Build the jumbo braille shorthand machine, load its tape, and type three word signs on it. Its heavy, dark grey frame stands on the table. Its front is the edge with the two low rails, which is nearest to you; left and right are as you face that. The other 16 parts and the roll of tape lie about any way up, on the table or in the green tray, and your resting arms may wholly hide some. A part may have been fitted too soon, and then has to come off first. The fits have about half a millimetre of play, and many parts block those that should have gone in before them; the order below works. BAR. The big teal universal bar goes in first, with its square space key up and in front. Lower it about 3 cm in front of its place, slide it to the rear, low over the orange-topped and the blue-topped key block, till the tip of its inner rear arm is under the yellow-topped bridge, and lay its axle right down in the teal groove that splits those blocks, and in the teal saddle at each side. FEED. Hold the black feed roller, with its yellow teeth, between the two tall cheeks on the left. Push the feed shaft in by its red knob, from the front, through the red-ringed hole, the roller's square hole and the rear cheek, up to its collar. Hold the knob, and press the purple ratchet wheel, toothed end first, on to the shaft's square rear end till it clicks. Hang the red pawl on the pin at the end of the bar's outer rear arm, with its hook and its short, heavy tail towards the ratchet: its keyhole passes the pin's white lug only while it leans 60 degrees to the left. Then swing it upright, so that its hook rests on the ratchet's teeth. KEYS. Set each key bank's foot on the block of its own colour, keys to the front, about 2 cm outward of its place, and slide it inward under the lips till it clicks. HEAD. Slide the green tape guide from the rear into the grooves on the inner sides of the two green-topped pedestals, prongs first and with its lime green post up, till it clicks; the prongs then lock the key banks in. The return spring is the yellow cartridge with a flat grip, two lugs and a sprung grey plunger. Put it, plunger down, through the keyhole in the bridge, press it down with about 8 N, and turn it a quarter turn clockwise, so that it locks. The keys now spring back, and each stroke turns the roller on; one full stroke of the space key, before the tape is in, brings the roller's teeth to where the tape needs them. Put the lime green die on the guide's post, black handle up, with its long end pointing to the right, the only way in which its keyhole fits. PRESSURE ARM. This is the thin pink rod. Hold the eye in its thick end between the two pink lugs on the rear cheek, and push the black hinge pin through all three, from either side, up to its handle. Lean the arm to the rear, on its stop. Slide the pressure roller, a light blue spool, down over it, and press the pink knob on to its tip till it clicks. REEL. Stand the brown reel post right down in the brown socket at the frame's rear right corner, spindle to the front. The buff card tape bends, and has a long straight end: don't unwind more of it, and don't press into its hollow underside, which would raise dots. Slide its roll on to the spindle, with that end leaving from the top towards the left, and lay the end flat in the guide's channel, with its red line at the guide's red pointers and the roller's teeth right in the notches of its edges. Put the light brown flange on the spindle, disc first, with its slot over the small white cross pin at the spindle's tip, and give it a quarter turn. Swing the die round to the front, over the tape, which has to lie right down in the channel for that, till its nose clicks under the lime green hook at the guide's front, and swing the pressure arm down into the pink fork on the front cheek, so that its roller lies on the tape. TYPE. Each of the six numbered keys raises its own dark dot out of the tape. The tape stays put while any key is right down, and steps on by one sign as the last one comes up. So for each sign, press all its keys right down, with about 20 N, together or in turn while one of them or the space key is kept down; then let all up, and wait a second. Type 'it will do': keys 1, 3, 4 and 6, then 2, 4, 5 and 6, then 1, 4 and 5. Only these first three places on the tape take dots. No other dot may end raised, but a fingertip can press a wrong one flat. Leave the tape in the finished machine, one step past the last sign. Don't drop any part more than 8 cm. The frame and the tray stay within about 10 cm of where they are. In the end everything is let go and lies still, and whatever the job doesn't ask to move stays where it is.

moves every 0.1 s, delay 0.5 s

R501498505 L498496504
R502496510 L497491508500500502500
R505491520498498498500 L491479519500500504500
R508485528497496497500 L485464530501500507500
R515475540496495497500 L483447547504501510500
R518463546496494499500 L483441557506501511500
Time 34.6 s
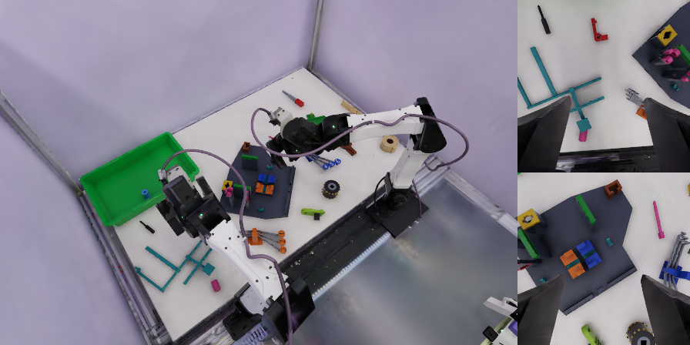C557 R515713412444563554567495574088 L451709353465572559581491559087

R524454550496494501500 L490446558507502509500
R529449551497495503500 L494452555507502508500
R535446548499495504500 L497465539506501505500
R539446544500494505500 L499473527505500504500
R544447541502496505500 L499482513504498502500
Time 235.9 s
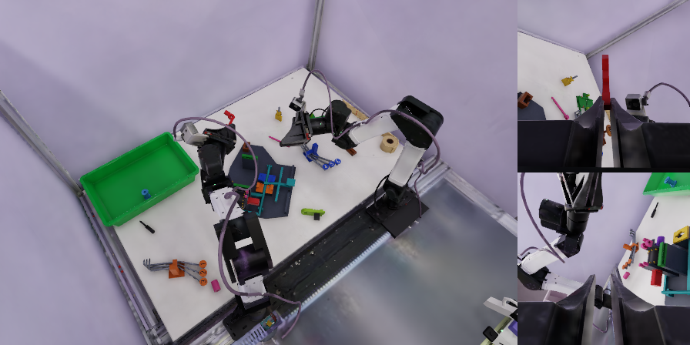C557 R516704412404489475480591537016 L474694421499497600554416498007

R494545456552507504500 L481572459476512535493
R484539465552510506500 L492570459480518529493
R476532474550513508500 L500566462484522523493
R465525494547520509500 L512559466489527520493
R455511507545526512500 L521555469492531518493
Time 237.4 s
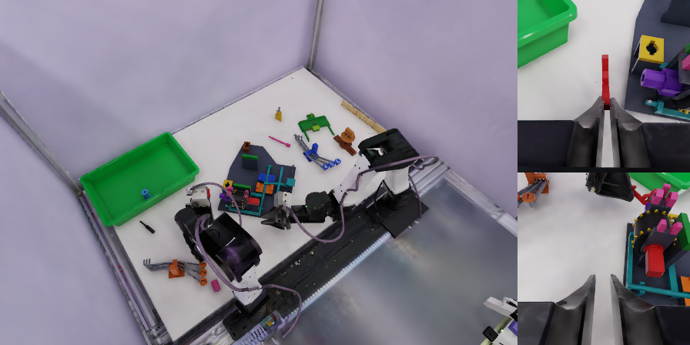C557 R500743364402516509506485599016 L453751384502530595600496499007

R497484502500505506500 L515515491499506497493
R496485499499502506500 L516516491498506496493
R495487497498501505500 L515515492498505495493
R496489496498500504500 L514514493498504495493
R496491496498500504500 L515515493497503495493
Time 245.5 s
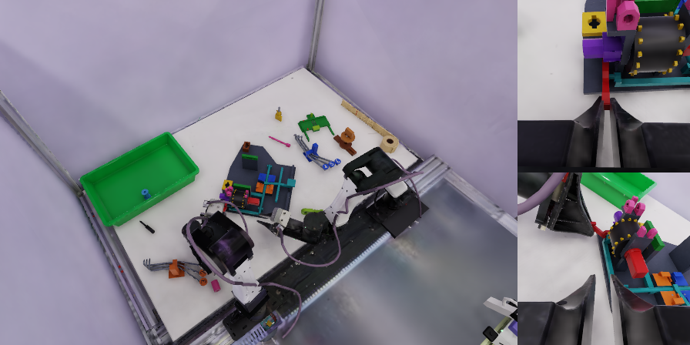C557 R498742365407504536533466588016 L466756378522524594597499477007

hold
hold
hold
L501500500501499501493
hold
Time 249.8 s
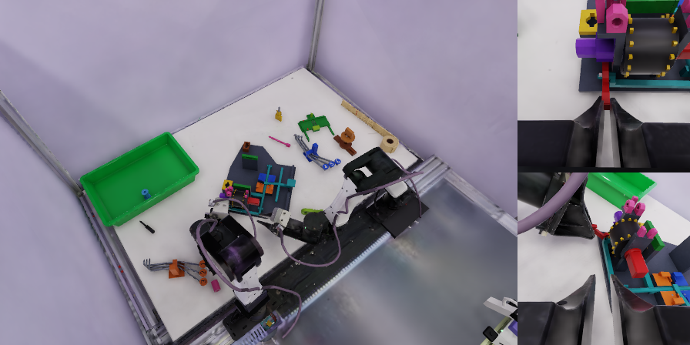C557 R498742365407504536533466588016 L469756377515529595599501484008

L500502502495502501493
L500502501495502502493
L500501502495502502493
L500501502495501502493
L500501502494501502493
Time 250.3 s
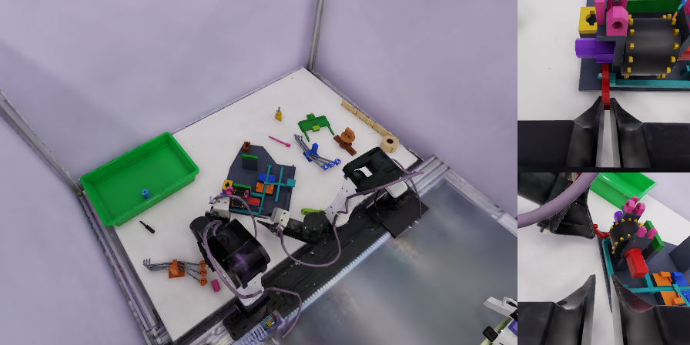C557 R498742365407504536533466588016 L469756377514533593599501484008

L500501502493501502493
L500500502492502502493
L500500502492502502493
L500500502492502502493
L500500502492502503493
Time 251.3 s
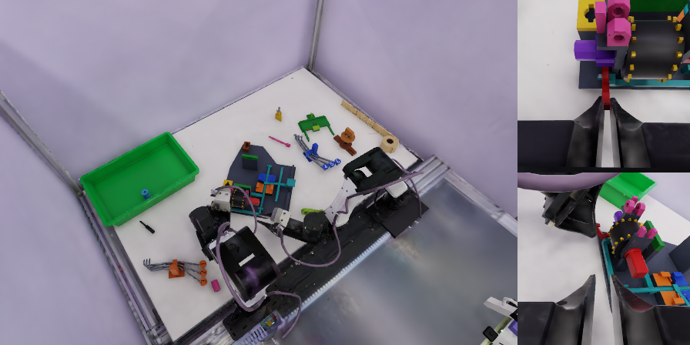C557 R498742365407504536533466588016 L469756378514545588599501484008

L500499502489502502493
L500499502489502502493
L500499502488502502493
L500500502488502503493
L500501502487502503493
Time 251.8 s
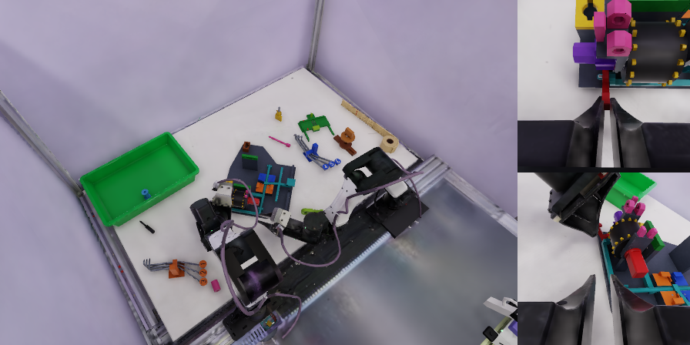C557 R498742365407504536533466588016 L469755378512556582599502484007

L500503502486502503493
L500504502485501503493
L500504502486501502493
L500504501488501502493
L500504501492502501493
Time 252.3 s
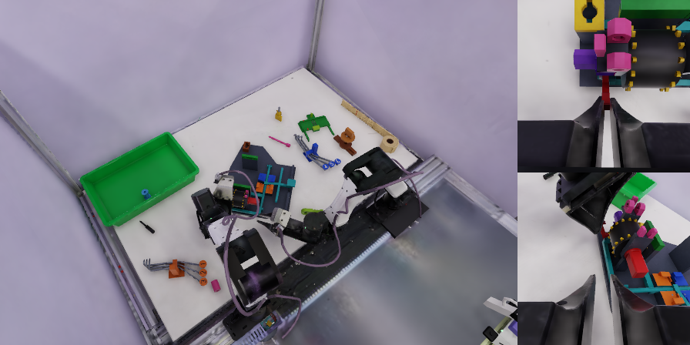C557 R498742365407504536533466588016 L469754379511565575599502484008

L499505500494502501493
L499505500496502500493
L499505500497502500493
L499505500497502500493
L500504500497502500493
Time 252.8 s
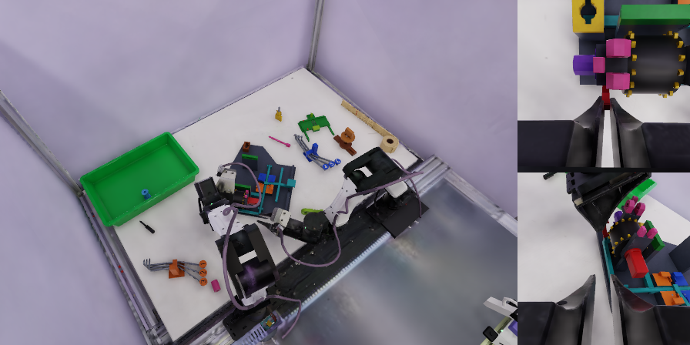C557 R498742365407504536533466588016 L469752379509575565599503483008

L500502500
hold
hold
hold
hold
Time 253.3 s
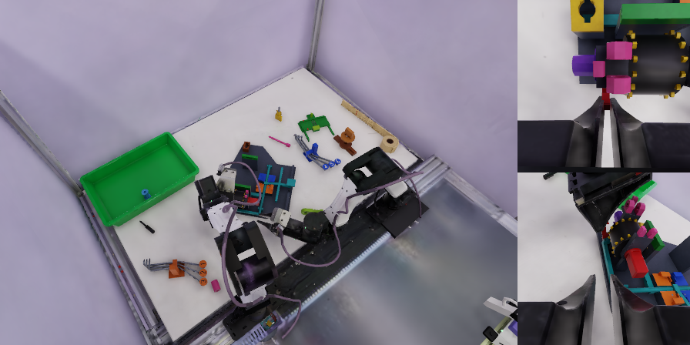C557 R498742365407504536533466588016 L469753379509578563598503482008

L498500500500499500514
L497500499500499500513
L497496496500499500512
L496491496
L495482491
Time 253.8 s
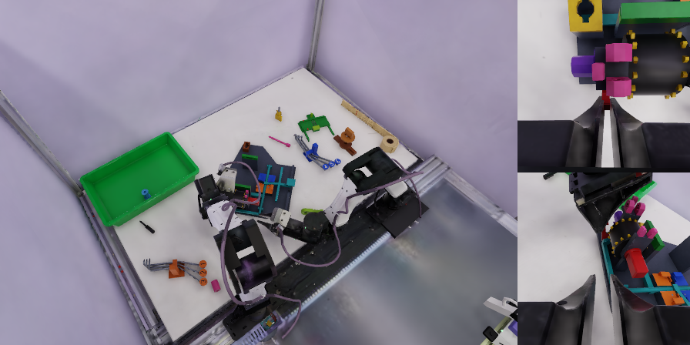C557 R498742365407504536533466588016 L469753379510578561598503481008

L493472487503500501500
L489468487504497501500
L487468489504495501500
L481476483498482496500
L474483475491470492500
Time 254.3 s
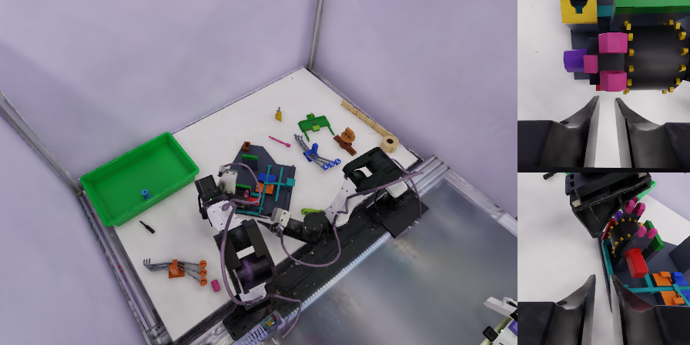C557 R498742365407504536533466588016 L470755377511580558598500481020

L462481463486451488506
L453478454483437486506
L450478447483430486510
L451479443484427487506
L456487441486427489510
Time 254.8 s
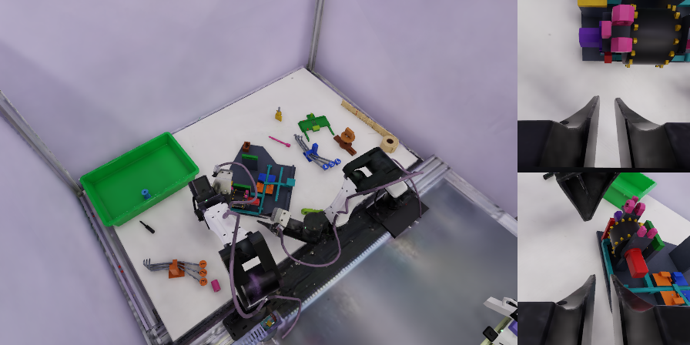C557 R498742365407504536533466588016 L466747371508581558599499487020

L459493439487427490506
L464502440488432492510
L466507441489436494506
L471509448491445496510
L475509453492452498506
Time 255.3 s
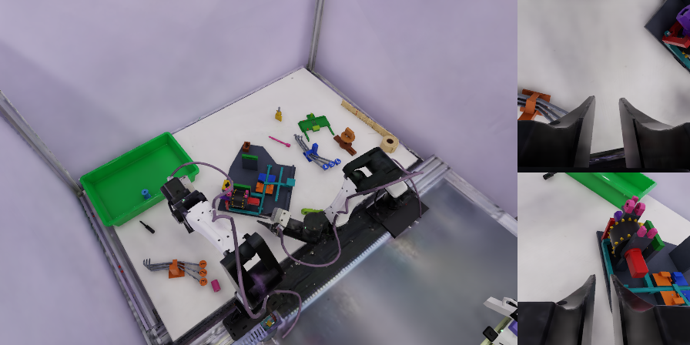C557 R498742365407504536533466588016 L450738355485591539583490555031

L479508461493460500505
L482508467494465501500
L485509478496476502500
L488511485497483502500
L491509491498490502500
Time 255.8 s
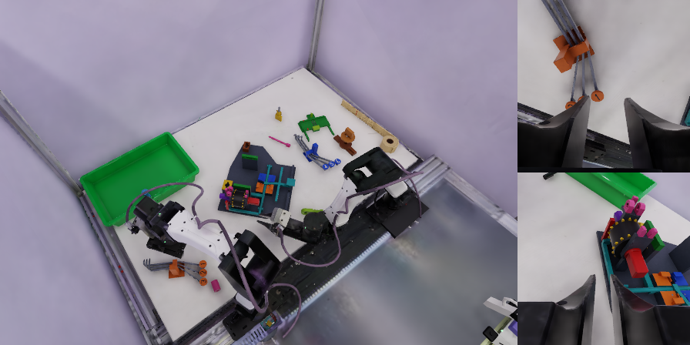C557 R498742365407504536533466588016 L440739335477597510523495597044

L492508493498492503500
L493506494498494503500
L493506493498494503500
L494506493498494503500
L494506494498494503500
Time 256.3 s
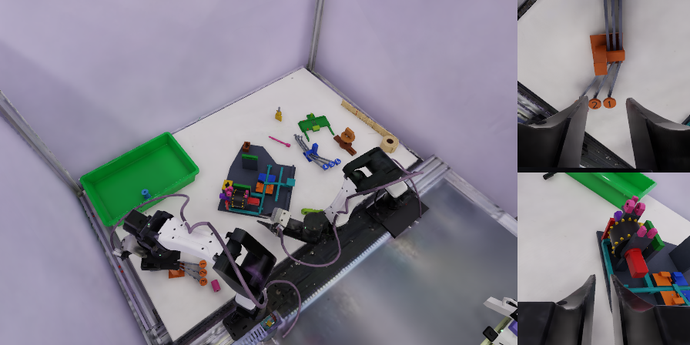C557 R498743365407504536533466588016 L436741327478598498494500600046

L495505494499495502500
L496503496499497502500
L497501498
hold
hold
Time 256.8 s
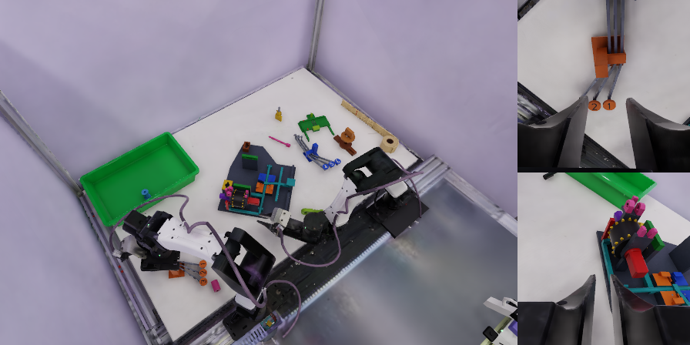C557 R498743365407504536533466588016 L436742326477597497492501600046

hold
hold
hold
hold
hold
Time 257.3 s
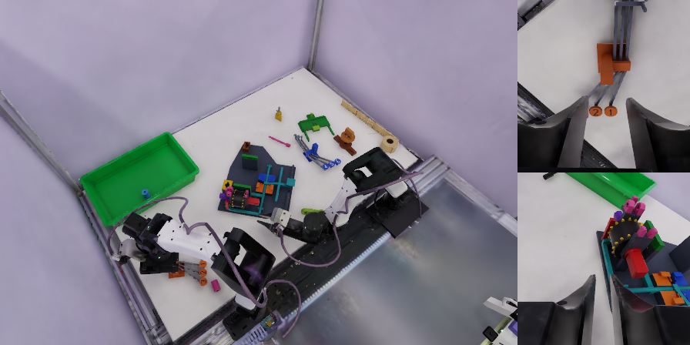C557 R498743365407504536533466588016 L434743325475597495488502599046

hold
L499506501
L497512501
L495518501
L493522502
L491521502
L490519501
L490514501
L490511501
L492506501
L493503501
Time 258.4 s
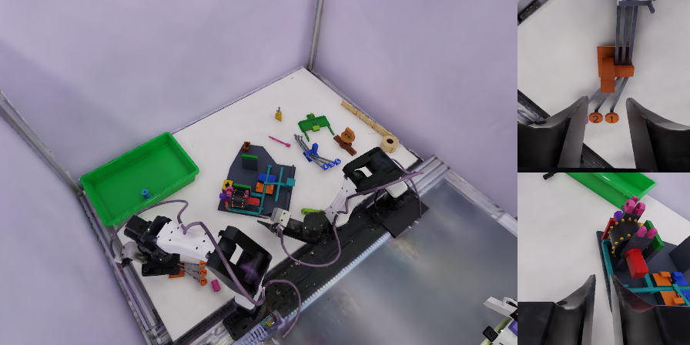C557 R498743365407504536533466588016 L434748325477597494488503599046

L495501500
L496500499
L497501499
L498501499
hold
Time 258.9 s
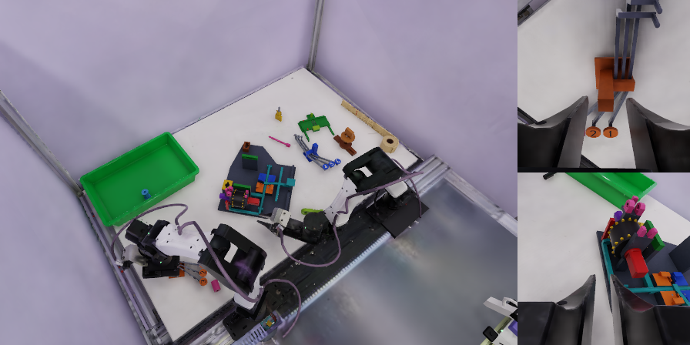C557 R498743365407504536533466588016 L433753325476597494487503599046

hold
hold
hold
hold
L501500500501500499460
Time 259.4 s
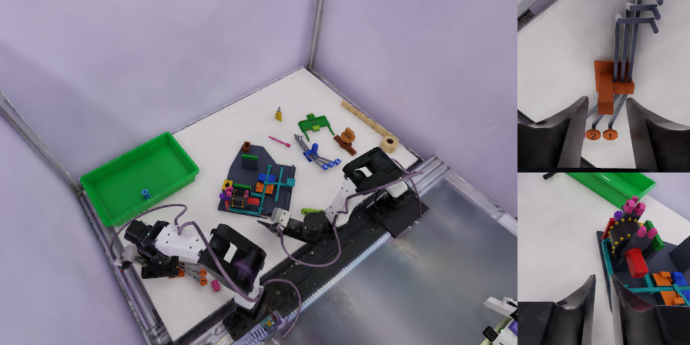C557 R498743365407504536533466588016 L432753325475597494487502599046

L500500500500500500460
L500500500500500500463
L500500500500500500485
L500500500500500500485
L500500500500500500485
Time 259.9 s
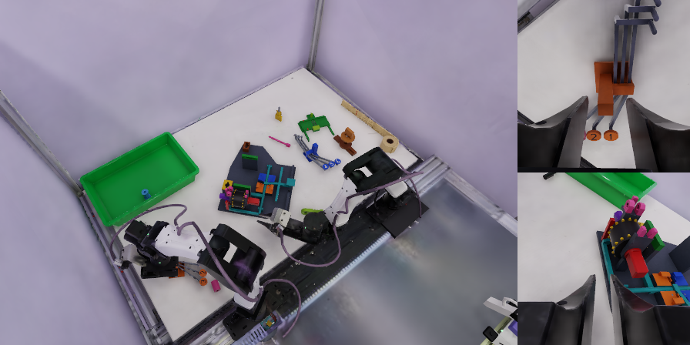C557 R498743365407504536533466588016 L432754325475597495488502599042

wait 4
R499494500 L500494500
R499488500 L501488500
R499476501501500497500 L501483502
R498462502501499495500 L501477505
R494441513498500494500 L501471516501500502490
R490428523495501493500 L501466527503500504490
R489435543491505491507 L506459543505499505490
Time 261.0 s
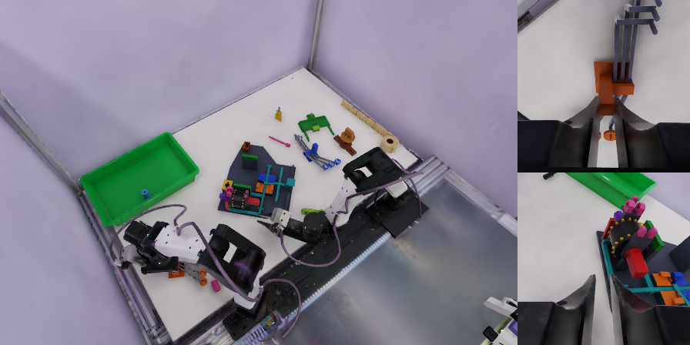C557 R498743365407504536533466588016 L432754325475597495488502599016

R493450560489507488507 L512453553506498505490
R506480572487509483511 L518446561507498506490
R517503576486510480506 L524443563508498506490
R528517573484512479508 L532444560508499505490
R535520570482513481505 L538446556509499504490
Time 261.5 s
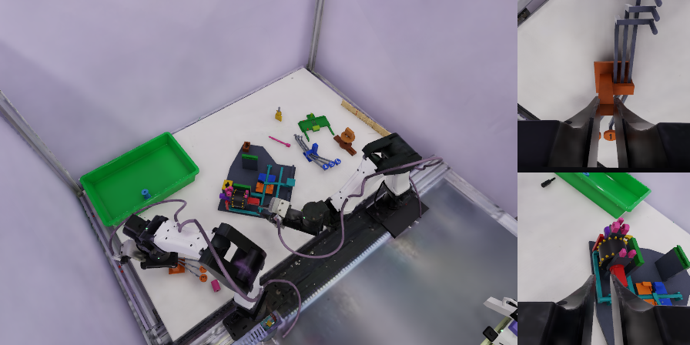C557 R497727368407509537531465588017 L432749329476597496490502600016

R543518564479515484507 L544448550509499503490
R548516560477516486500 L548449547509499502490
R555515554475518488506 L553450542509498501490
R560516549474520489500 L556451539509498500490
R567516540472523490506 L561456534507499499490
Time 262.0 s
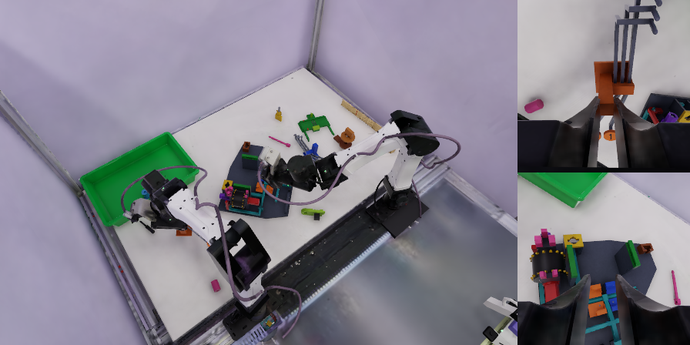C557 R499720399419531549541471586030 L440732354470595508499491600016

R572516533471525491500 L564460530506499498490
R575513526471527492508 L569470526503500497490
R577511522472528493506 L571478523501501496490
R570509515476526494506 L564499520494502497490
R563507511480523495500 L556517519489502498490
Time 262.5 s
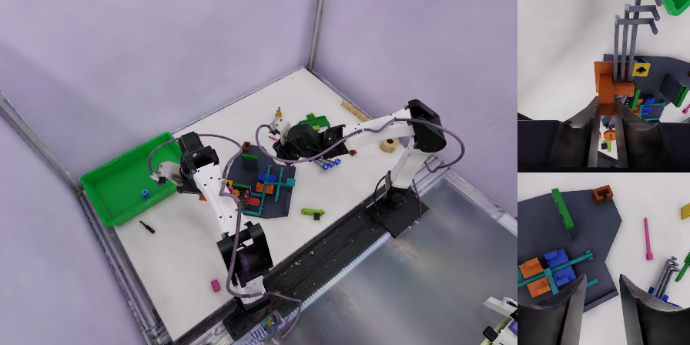C557 R518729425441559556558482580038 L460715375469593522508480598016

R543508505485517497500 L540532514485501500490
R527510501489511498500 L530539510484499502490
R513513500493506499500 L520532505487498503490
R506515501495503499500 L516524503490498504490
R504513500496502499500 L510514502494498504490
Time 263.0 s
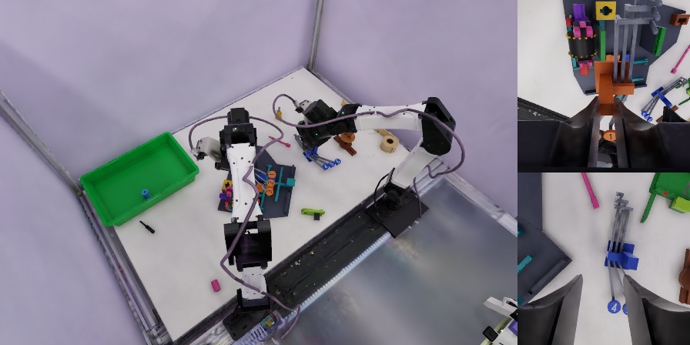C557 R546736440468580550582496558047 L488709387477594526518478596016

R501509501 L507509501497498503490
R500504501 L502512501500497503490
R500501502 L500517501502497503490
R500501502 L498526500501497503490
R500502501 L497527501502498503490
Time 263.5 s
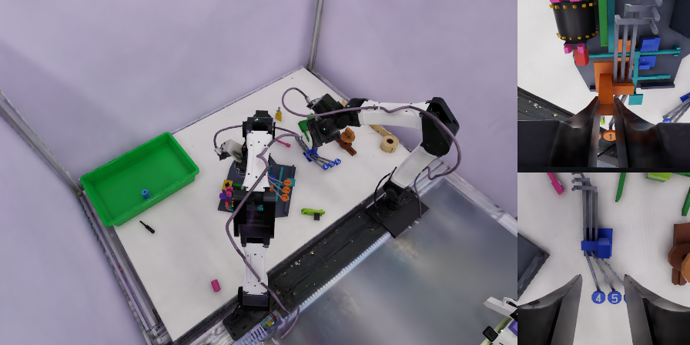C557 R554739442476586545588499548047 L500726391478597506522499598016

R500502501 L498519504504498503490
L498515504505498502490
L500509504505498502490
L500506503505498502490
L501499503504498502490
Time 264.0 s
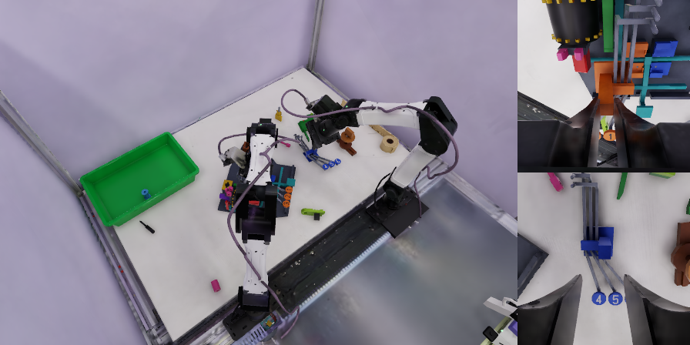C557 R554741442476587544588500548047 L501735390477597500521505598016

L500494503504498502490
L500491503504498502490
L500491502503498503490
L500491501503498503490
L500490500502498503490
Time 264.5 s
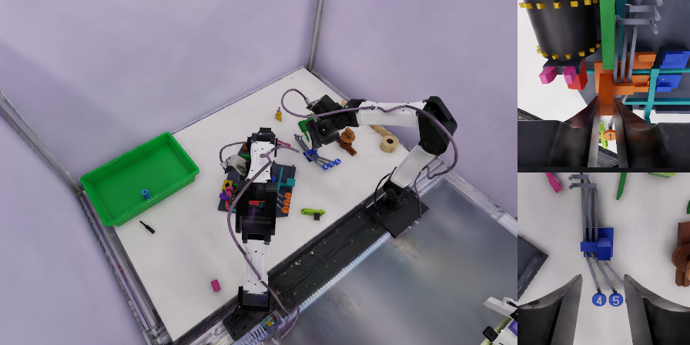C557 R554741442476587544588501547047 L501745390477597500521504598016

L500491499502499502490
L499491499
L498491500
L499492500
L499493500
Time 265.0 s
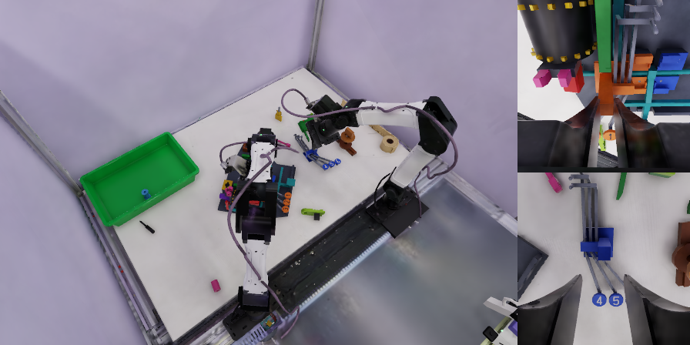C557 R554741442476587544588501547047 L501746391477597502521503598016

L500495500
L500497500
hold
hold
hold
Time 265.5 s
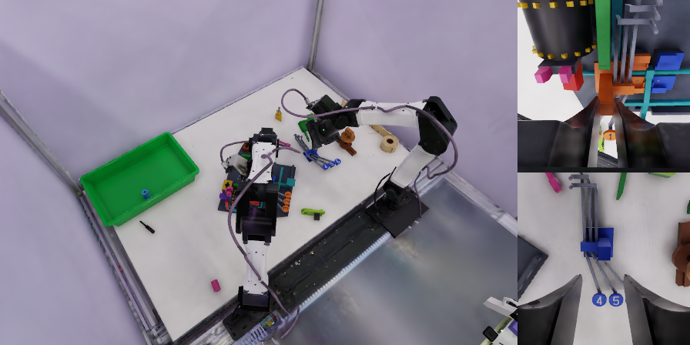C557 R554741442476587544588501547047 L501744391475597503520502598016

hold
hold
hold
hold
hold
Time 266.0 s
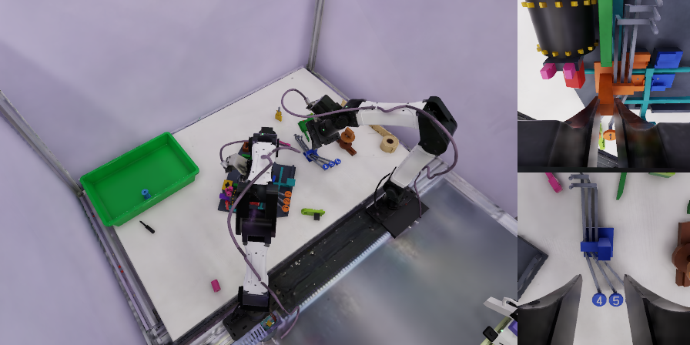C557 R554741442476587544588501547047 L501743390475597504520501598016

hold
L501504500
L501507500
L501510499
L501513498499499500490
L501515498
L501516497
L501515497
L501513497
L501512497
L501511497
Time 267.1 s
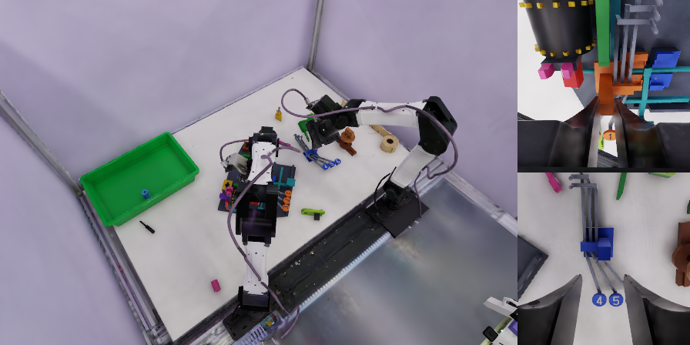C557 R554741442476587544588501547047 L501743391475597504520501598016

L501510497
L501507499
L501505500
L501504500
L500503499
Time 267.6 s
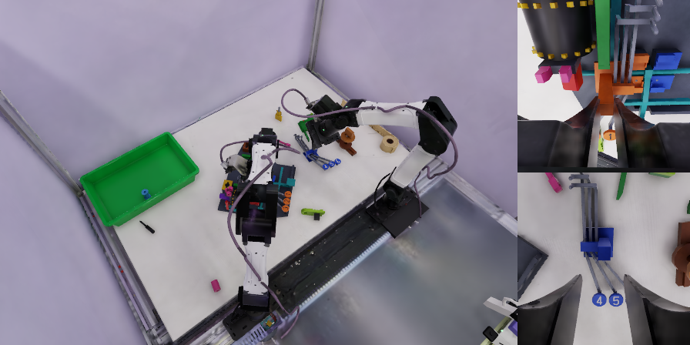C557 R554741442476587544588501547048 L501745391475597504520501598016

L500503499
L500503499
L500503499
hold
hold
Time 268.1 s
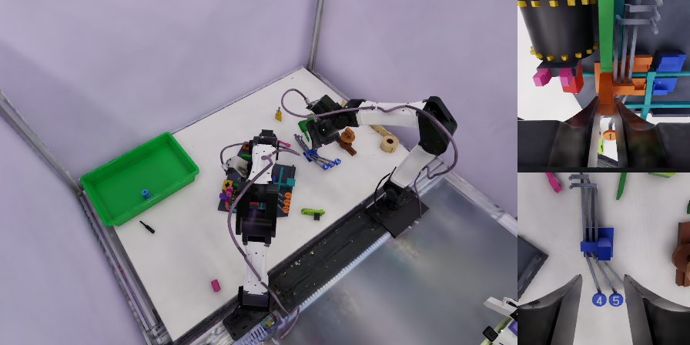C557 R554741442476587544588501547048 L501746391475597504519501598016

hold
L500499501
L501499503
L502499504
L503499505
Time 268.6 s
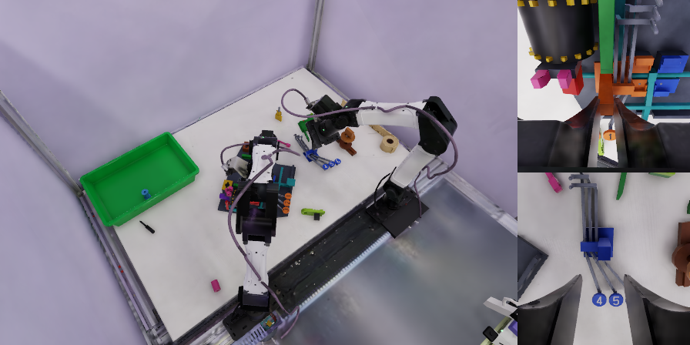C557 R554741442476587544588501547048 L501747390475597503519502598016

L501499506
L499499507
L499499508
L499499510
L501499513502500499490
L504498517504500499490
L504498519505500499490
L504498520505500499490
L504498520505500499490
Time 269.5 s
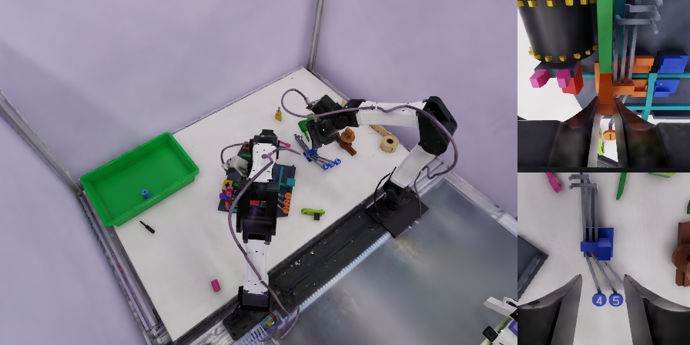C557 R554741442476587544588501547048 L501747391475597502519503598016

L504498520504500499490
L503498517504500499490
L503498514504500499490
L503498513504500499490
L503498513505500499490
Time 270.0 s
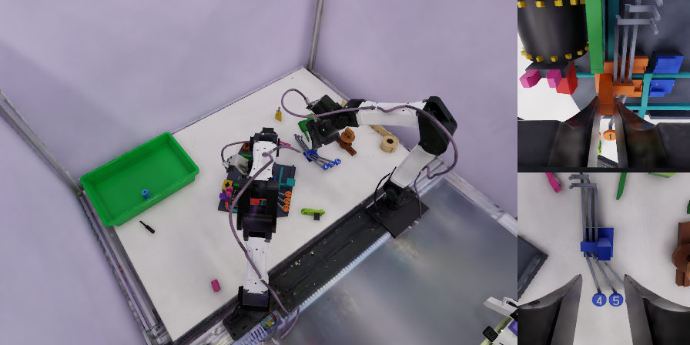C557 R554741442476587544588501547048 L502747392475597502519503598016

L503498513505500499490
L503498513505500499490
L503498513504500499490
L503498513504500499490
L502498511504500499490
L501498504
L501498504
L501498504
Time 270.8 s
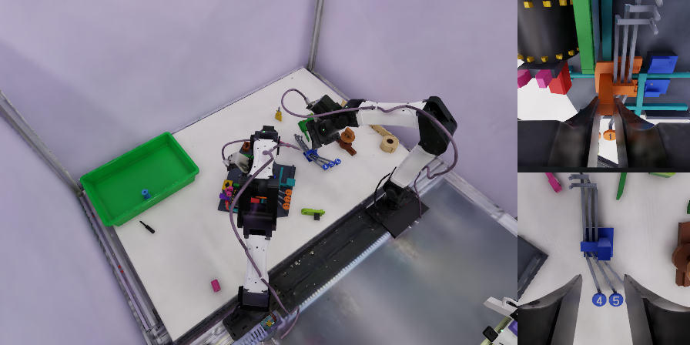C557 R554741442476587544588501547048 L502747394475597502519503598016

L501498504
L501498504
L501498503
L501498503
L501499503
L501499503
L501499503
R499505503 L501499503
R497510506 L501499503
R496516509 L501499503
R494519511 L501499503
R492517512 L500499503
R490515512502498503500 L500499503
R490510510503498503500 L500499503
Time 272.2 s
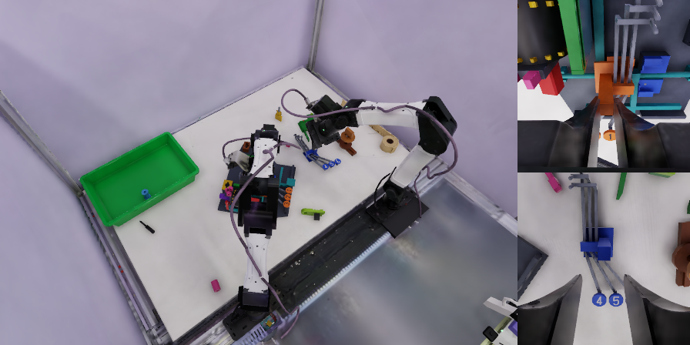C557 R554742442476587544588500547048 L502747396475597503519502598016

R491507509503498503500 L500499503
R492502506502498503500 L500499503
R493500506502499502500 L500499503
R495499503 L500499503
R496499502 L500499503
